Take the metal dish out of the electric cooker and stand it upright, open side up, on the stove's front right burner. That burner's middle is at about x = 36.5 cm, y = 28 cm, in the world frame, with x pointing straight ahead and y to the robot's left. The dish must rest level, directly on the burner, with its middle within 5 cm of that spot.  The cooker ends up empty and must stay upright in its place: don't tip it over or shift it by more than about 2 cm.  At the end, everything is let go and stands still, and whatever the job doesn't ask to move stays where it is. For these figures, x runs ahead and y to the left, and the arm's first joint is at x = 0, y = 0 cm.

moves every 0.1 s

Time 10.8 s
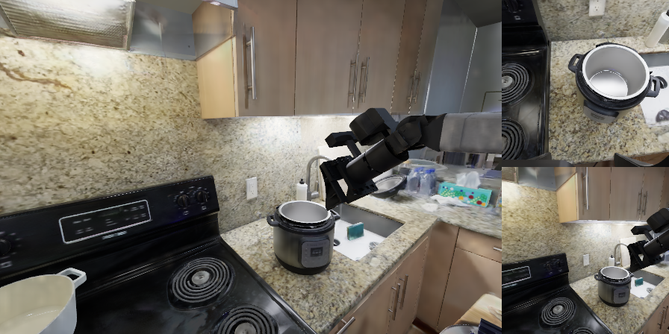C513 R557558376465565567588500547074

R497505511500497502500
R495511521499494504500
R494521530498490505483
R493532533495487504483
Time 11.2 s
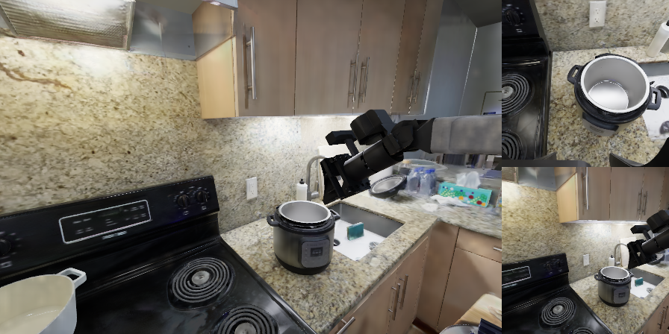C513 R557557383460561569588503548063

R492530525494487504494
R491531523494485504493
R491528527496484506486
R492527529497485506500
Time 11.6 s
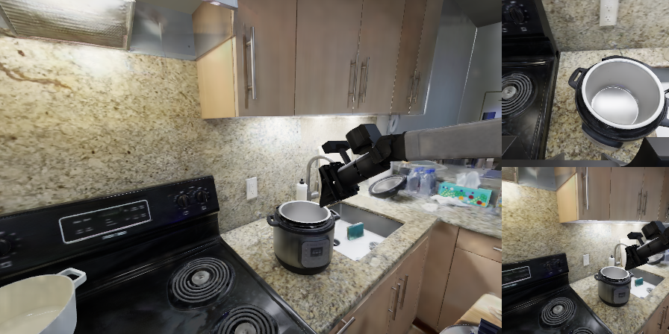C513 R556566395449560562581509557045

R490528527496485507500
R488526523496485507500
R488523520497486507500
R490520515498487505500
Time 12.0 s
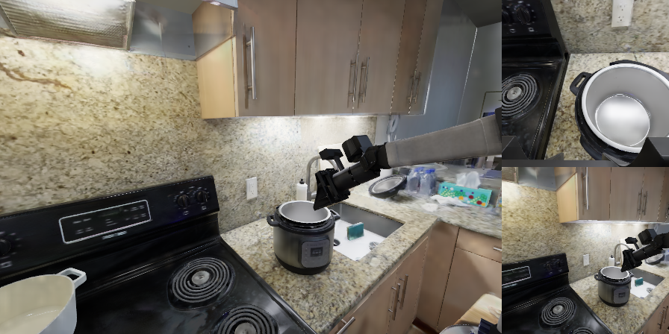C513 R553572403439558554574516566045

R490518511498488505500
R490515509498490504500
R491515507498492504500
R492515506498493503500
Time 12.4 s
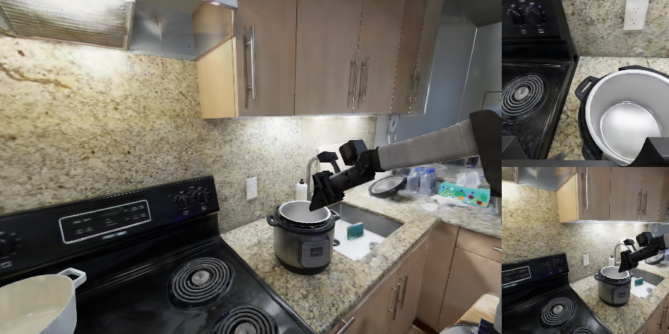C513 R550574406432555549567519571045

R493515506497494503500
R494515506497494503500
R494515507497494503500
R496515505498495502500
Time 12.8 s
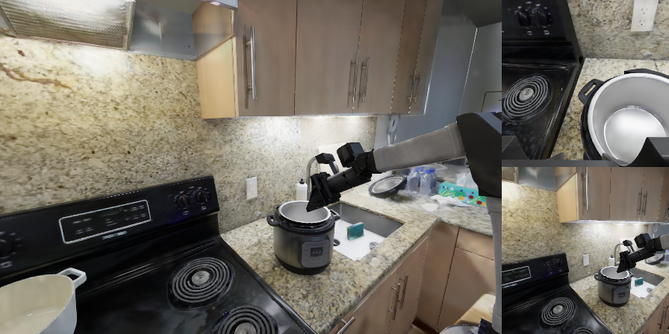C513 R548576408429553546564522574045

R497513503498496501500
R499512501498497500500
R500512501498498500500
R500513501497498500500
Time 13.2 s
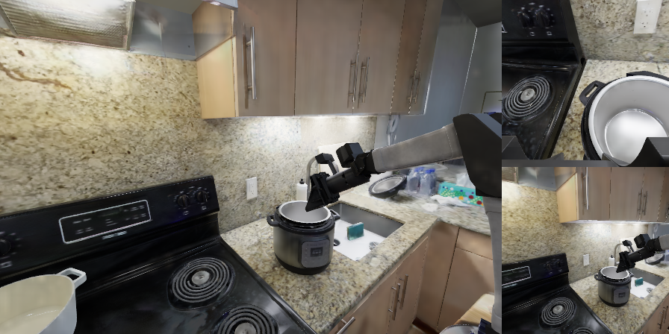C513 R548576409428553545562521575045

R500513501497498500500
R500511501
R501506500
hold
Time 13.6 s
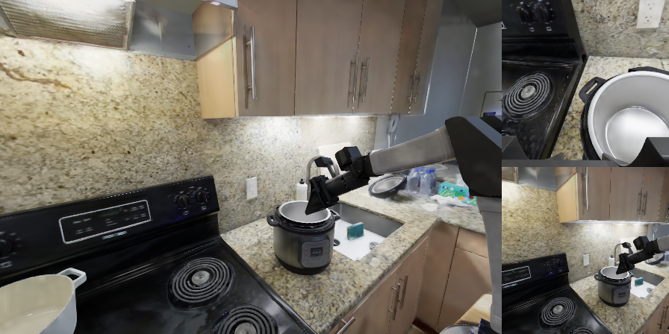C513 R548579409427553543561523576045

hold
hold
hold
R492507507498501502500
R484513515497501503500
